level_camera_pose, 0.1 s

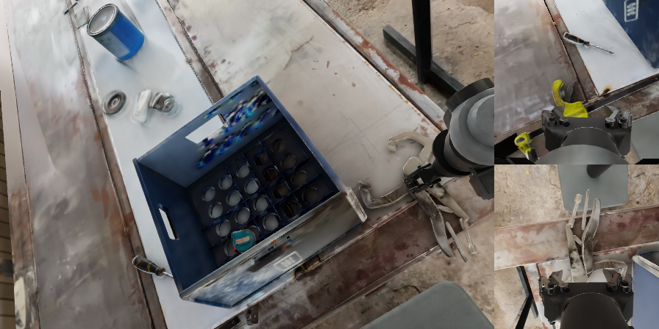R 44 774 299, -20 96 19, -93 -12 -34, 84. L -657 725 -87, -15 88 45, 99 12 9, 83. Camera 863, -39 81 44, 90 44 0
R511694325480596519407488466084 L336681228485588545599512509083

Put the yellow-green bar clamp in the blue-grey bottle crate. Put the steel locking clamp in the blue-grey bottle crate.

L333687223478585548594506532088
